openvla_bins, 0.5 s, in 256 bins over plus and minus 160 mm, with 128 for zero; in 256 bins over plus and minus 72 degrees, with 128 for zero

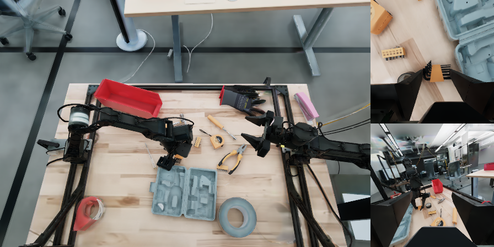R 227 12 883, -94 -32 11, 32 -72 61, 80. L -29 138 1033, 29 52 80, -43 82 -38, 60. Camera 1014, -2 -43 -90

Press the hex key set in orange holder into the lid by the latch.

128 128 128 128 128 128 255 128 121 112 128 127 128 148
